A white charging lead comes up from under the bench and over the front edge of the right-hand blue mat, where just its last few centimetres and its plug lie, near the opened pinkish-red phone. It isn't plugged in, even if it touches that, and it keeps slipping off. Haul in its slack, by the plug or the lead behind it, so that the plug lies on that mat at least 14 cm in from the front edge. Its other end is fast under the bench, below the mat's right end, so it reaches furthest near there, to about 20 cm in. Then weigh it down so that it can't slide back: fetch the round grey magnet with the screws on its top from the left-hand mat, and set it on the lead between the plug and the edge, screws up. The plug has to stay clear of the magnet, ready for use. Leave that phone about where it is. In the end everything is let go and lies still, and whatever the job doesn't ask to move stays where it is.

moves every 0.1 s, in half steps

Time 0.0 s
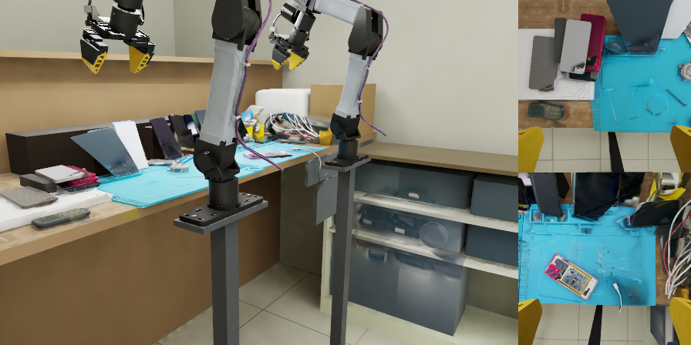C514 R521498633460587527556500583093 L418500489465590525557499582093

R504516501500496498500
R506534501499492496500
R513564502499482494486
R517578503502474498486
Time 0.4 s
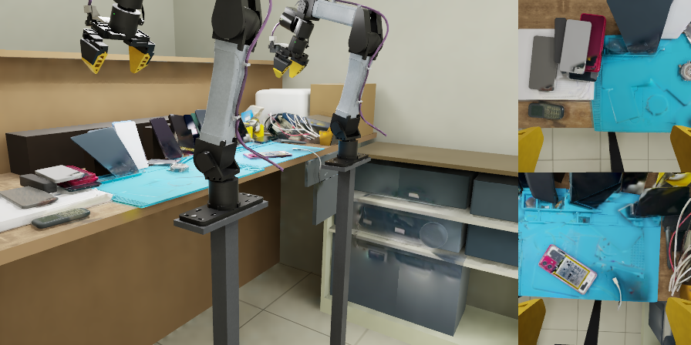C514 R523507633465591522553500585084 L418500489465590525557499582093

R521598502502464500478
R517610503504456501485
R513622505504450501479
R512626508504446501486
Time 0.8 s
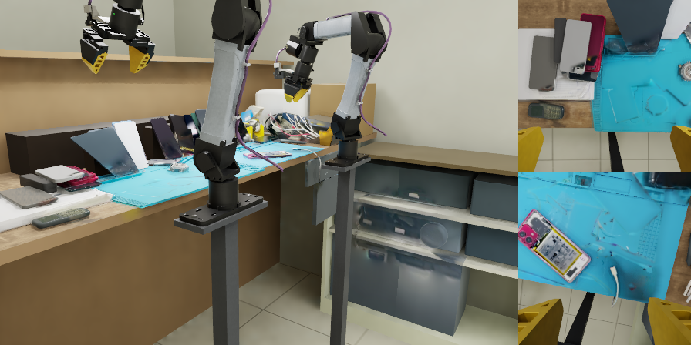C514 R529527632468594512541502591060 L418500489465590525557499582093

R509620513507446503479
R507618513507446503486
R503606514507454503488
R501594514507462505494
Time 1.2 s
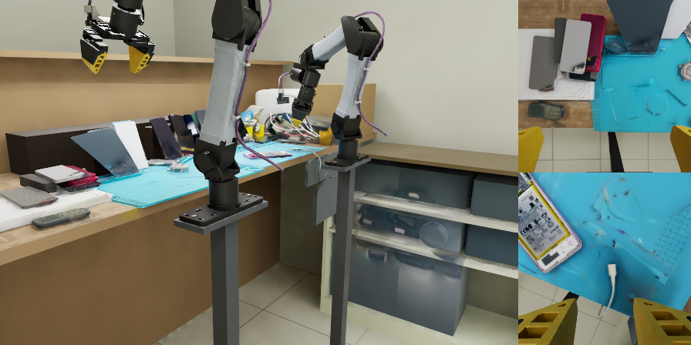C514 R534550632471596502519503598037 L418500489465590525557499582093

R498578513507474507500
R496572513506484509500
R496558511506490509500
R496546509504492509500
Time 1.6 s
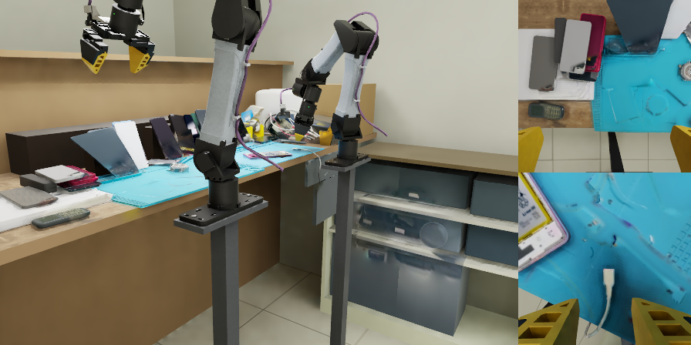C514 R536562633471596501512502599035 L418500489465590525557499582093

R491522508504494509500
R491510504502496508500
R492502500499496506500
R495502493497496507500
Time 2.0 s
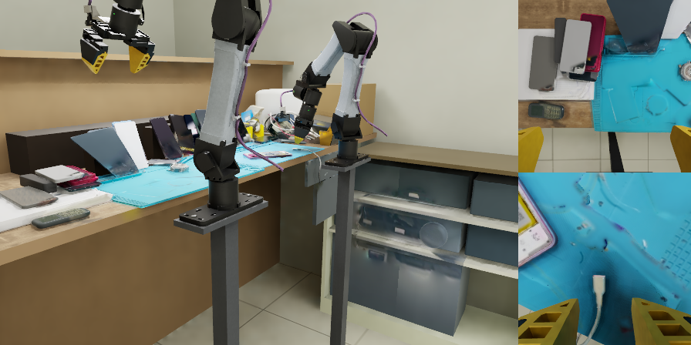C514 R535564635469595505511499599035 L418500489465590525557499582093

R496502491495496505500
R496502489495496505500
R498502490495498503500
R500502492
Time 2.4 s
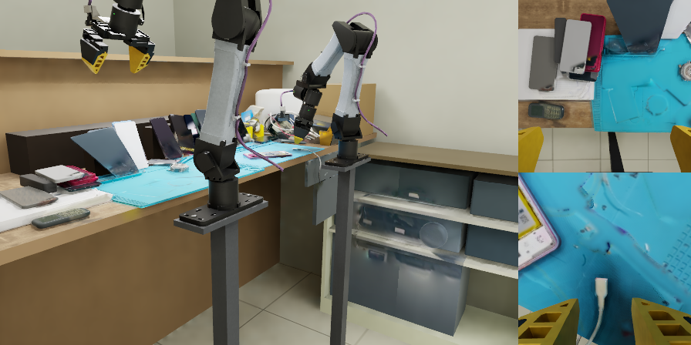C514 R534564635467594504510499600035 L418500489465590525557499582093

R501502494
R503502493
R503502493
R503502495
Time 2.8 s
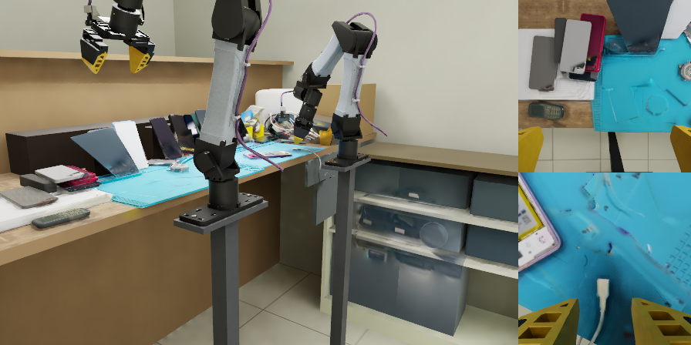C514 R534565634466594503510500600035 L418500489465590525557499582093

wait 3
R500506500
R500512500
R500514502
R501516504
R498514509504502501500
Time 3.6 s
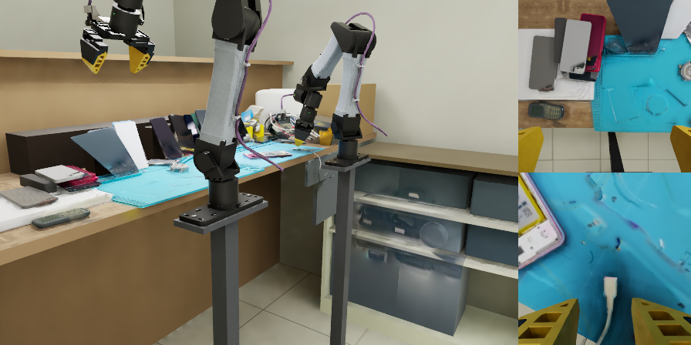C514 R535567633468595500510503599035 L418500489465590525557499582093

R496512513504502501500
R495512515507502503500
R493512518507502503500
R495512515507504503500
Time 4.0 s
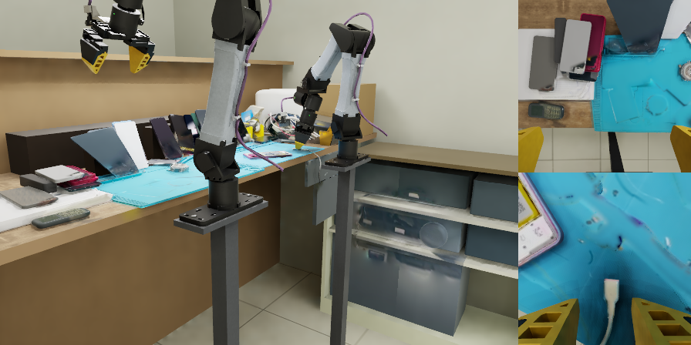C514 R535569632468595500510504599035 L418500489465590525557499582093

R495512515507502503500
R495514515507502503500
R495512515507502503500
R495512515507502503500
